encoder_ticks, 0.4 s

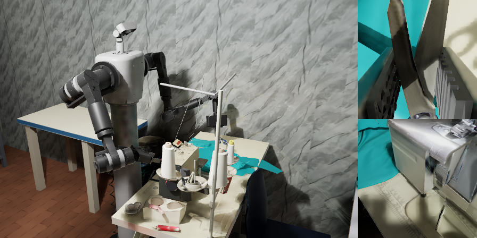R joints -57 68 124 106 -63 -82 -67, 243 -85 129, 63 66 -41, 72 -69 -1, 79. L joints -102 -96 81 -105 -10 109 -117, 485 446 100, 16 -28 -95, 86 52 -1, 19. Camera 953 -1610 984, -33 88 -34, 94 35 0
1400,2820,3464,3253,1326,1110,1280,79,882,955,2968,851,1937,3292,721,19

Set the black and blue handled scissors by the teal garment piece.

1437,2650,3377,3253,1173,1121,1395,80,870,943,2839,874,2021,3191,533,0
